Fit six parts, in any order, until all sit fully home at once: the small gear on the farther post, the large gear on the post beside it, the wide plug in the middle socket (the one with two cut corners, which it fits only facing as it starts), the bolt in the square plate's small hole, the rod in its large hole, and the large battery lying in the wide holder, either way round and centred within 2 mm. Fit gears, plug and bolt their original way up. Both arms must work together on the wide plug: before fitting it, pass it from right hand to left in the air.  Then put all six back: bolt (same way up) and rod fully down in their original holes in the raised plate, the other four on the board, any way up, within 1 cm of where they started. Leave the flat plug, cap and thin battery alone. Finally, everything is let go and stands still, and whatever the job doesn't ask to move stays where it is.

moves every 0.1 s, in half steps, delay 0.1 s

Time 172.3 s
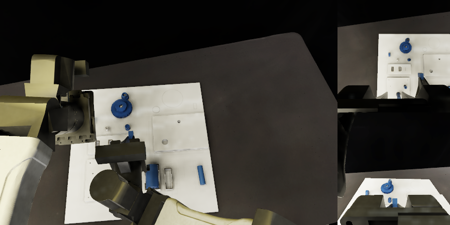C563 R472666320491521597599497510009 L453647314493590543600504508032

R452506456 L518518501489500498500
R459508461500506503492 L517522500490500500500
R454508462500506503492 L518522501492500499500
R453506457 L518520504492500499500
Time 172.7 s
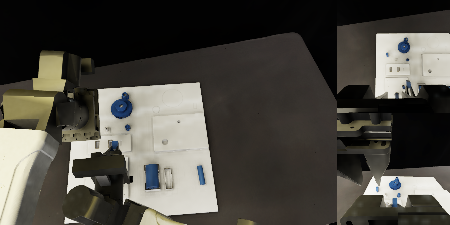C563 R464665313491521597599497510009 L455648315494591541600503507032

R470506470 L512516503494498499500
R486506485 L514522502
R498506497500504503492 L516528498
R499506498 L519534499
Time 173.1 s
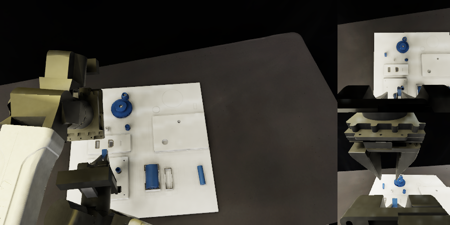C563 R459666309491521597599497510009 L457649315494592540600503507032

R496504498 L513530500
R494504499499502506492 L509524506
R493502498 L507520510
R494502499 L509524508
